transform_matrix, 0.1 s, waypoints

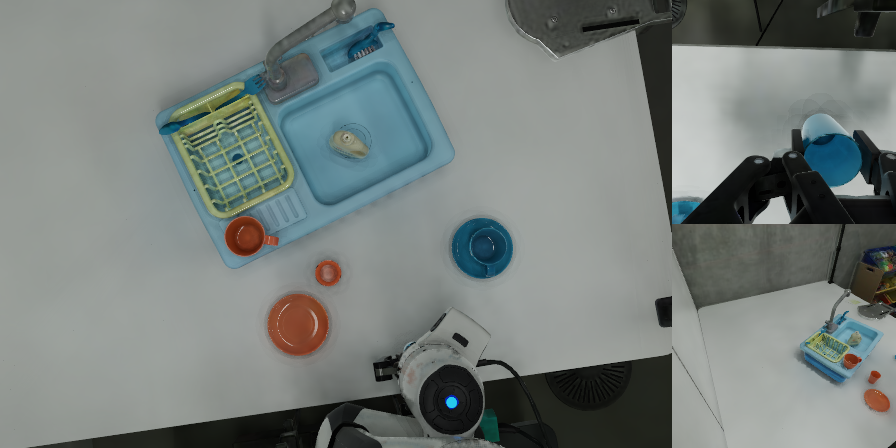R 318 -135 64, 1 -1 -100, 1 100 -1, 42. Camera 459 -38 1154, 7 -1 -100, -17 -99 0
matrix: -1.000 0.011 0.015 0.318 0.011 1.000 -0.005 -0.135 -0.015 -0.005 -1.000 0.064; gripper: 0.042

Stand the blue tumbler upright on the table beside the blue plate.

matrix: -1.000 0.011 -0.013 0.314 0.011 1.000 0.005 -0.134 0.013 0.005 -1.000 0.074; gripper: 0.002
